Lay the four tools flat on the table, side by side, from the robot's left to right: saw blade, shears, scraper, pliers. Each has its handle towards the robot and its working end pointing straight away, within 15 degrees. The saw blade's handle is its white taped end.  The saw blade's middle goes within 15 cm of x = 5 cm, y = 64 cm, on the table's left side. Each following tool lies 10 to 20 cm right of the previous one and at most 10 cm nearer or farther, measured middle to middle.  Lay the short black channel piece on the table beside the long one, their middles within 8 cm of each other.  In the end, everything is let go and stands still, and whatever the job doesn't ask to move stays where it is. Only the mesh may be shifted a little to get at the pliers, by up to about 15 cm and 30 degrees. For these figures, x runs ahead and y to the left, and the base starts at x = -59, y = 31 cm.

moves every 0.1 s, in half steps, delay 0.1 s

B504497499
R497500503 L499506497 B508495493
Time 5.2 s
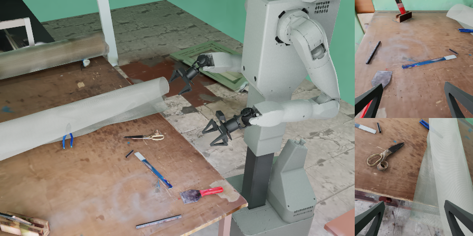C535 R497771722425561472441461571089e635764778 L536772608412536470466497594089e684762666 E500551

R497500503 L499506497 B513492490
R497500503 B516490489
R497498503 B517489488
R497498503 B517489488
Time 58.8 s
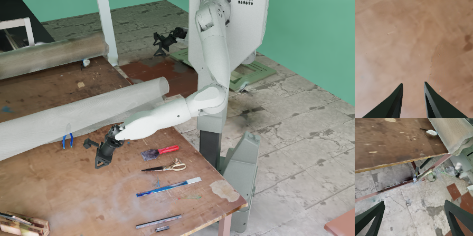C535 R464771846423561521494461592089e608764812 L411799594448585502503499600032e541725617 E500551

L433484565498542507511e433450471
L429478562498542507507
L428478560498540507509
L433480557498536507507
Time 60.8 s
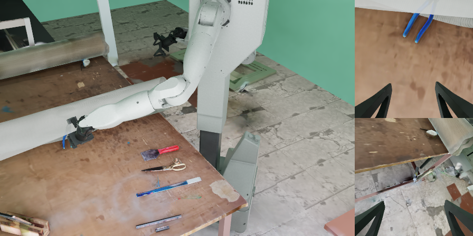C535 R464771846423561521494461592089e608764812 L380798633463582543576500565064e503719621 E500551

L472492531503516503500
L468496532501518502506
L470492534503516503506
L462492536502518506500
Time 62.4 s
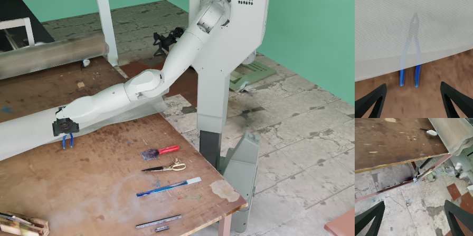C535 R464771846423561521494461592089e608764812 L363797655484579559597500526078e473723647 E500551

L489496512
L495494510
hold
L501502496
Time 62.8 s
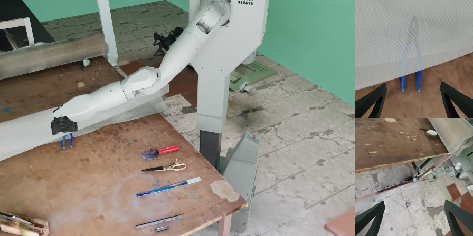C535 R464771846423561521494461592089e608765812 L361797658486579559597500523078e470722650 E500551

L501500496
hold
R500514500e500514500 L500514500e500514500
R500528500e500528500 L501530498e500530500
R500540500e500540500 L501542502e500542500
R500544500e500544500 L501546502e500544500
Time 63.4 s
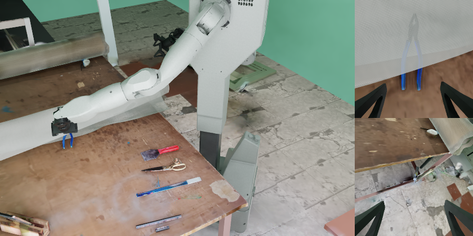C535 R464774846423561521494461592089e608767812 L361799657486579559597500523078e470724650 E500551

R500546500e500544500 L500546500e500546500
R500546500e500544500 L499544502e500546500
R500544500e500544500 L499544502e500546500
R500544500e500544500 L499544502e500546500
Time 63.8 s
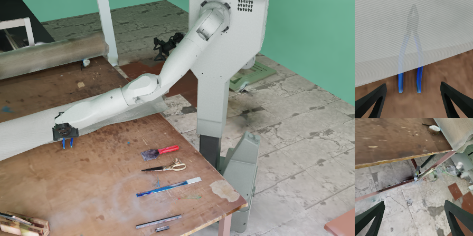C535 R464781846423561521494461592089e608774812 L362806657486579559597500523078e470731650 E500551

R500534500e500532500 L499532502e500534500
R500522500e500520500 L499520502e500522500
R500512500e500512500 L499510502e500512500
R500508500e500510500 L499508502e502512499
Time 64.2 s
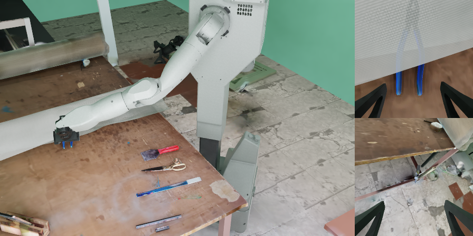C535 R464785846423560521494460592089e608778812 L362811657486579559597500523078e470736650 E500551

R500508500e500512500 L499508504e501512498
R500508500e498514501 L499508504e503514497
R500510500e500514500 L498508501e501514498
R500508500e500510500 L498508501e500510500
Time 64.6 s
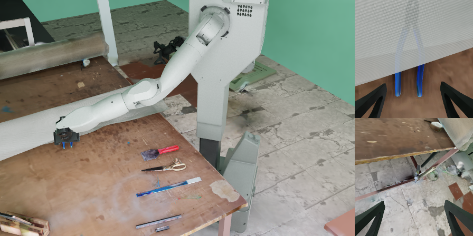C535 R464786847423560521494460592089e608779812 L362812657486579559597500523078e470737650 E500551

R500508500e500510500 L499506502e501510498
R500508500e501512502 L501508502e503512497
R500510500e501514502 L499508504e503514495
R500510500e500514500 L499510502e501514498
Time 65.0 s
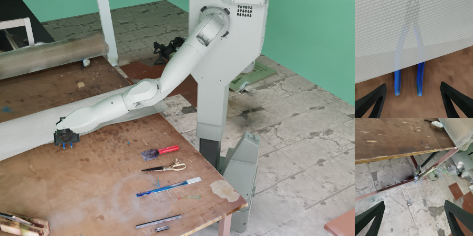C535 R464787847423560521494460592089e608780812 L362813657486579559597500523078e470738650 E500551

R500508500e500512500 L498508501e499510498
R500506500e500512500 L498506501e501510498
R501508502e500514500 L500508500e503512497
R500510500e500514500 L499508502e501514498
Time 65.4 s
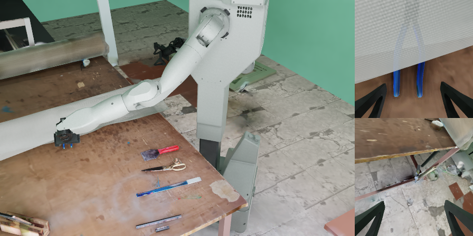C535 R464788847423560521494460592089e608781812 L362815657486580559597500523078e470739650 E500551

R500508500e500510500 L498506501e499510498
R500506500e501508502 L499504502e501508498
R500504500e501508502 Le501508498
Re500508500 Le503508497
Re500508500 Le501508498
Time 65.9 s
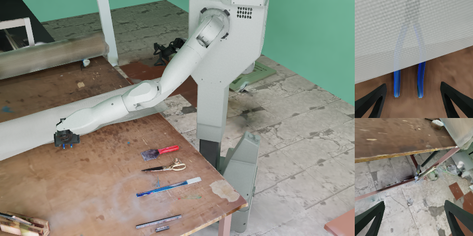C535 R464789847423560521494460592089e608782812 L362815657486579559597500523078e470739650 E500551

Re500508500 L499502502e501508498
R500504500
hold
hold
hold
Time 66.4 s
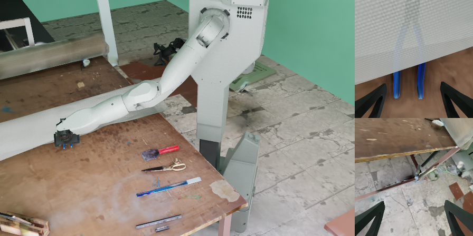C535 R464789847423560521494460592089e608782812 L362815657486579559597500523078e469739651 E500551

L490508507
L478516517502500499500
L474518541
L477518563
L483512557
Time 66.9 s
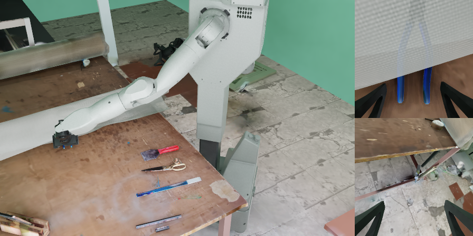C535 R463789847423560521494460592089e608782812 L358818659486579559597500524078e464739658 E500551

L493514540
L496510524
L497512518
L498510513
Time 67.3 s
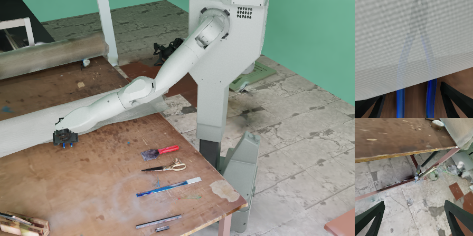C535 R463789846423560521494460592089e608782812 L357820666486579560597500523078e463740661 E500551

L497506511
L498506509502500499460
L499506511502500501460
L501504510500502500460
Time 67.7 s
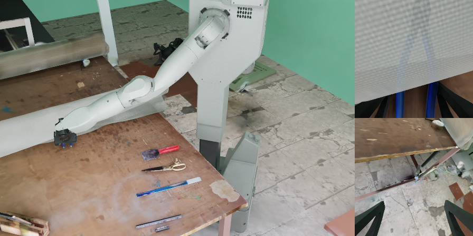C535 R463789846423560521494460592089e608782812 L356821666485579560597500524061e462739663 E500551

L502504506500500500460
L501504504499500498460
L501504502500500500460
L501502504
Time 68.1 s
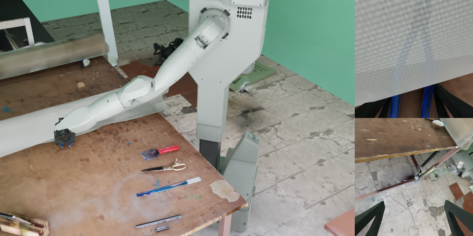C535 R463789846423560521494460592089e608782812 L356821667485579560597501524057e462740663 E500551

L503504503
Le497502505
Le495500506
L501504502
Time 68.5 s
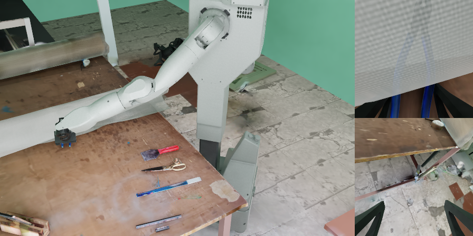C535 R463789846423560521494460592089e608782812 L356821667485579560597501524057e462740663 E500551

hold
hold
L508500491499496498490
L518500484499492498490
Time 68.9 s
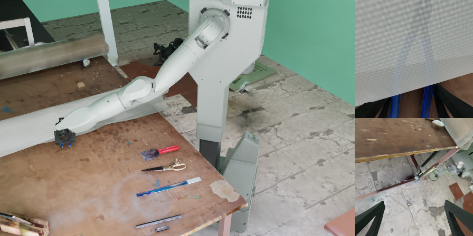C535 R463789846423560521494460592089e608782812 L356821667485579560597500524057e464741662 E500551

L528500473500488500490
L527502469499490498490
L531500458498488499490
L533498455498486499490
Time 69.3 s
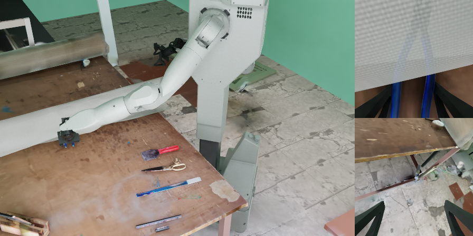C535 R463789847423560521494460592089e608782812 L360820667482578560595499530057e472745653 E500551

L533500455498488501490
L535498450498486501490
L525498464496490499490
L531498458498488501490
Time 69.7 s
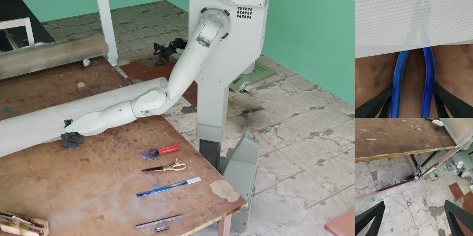C535 R464789847423560521494460592089e609782812 L366820661477579557592499538056e481746644 E500551

L527496465498490501490
L535496456498486501490
L532496459498488499490
L535494454500488500490
